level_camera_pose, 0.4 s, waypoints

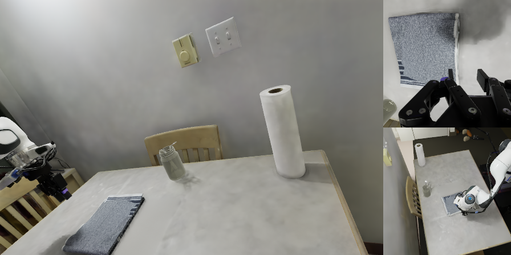R -620 297 570, 20 98 -7, -93 21 30, 46. Camera 439, -12 33 94, 94 35 0
R345574393520598493407521530046

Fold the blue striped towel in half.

R345573392518598494406519530045
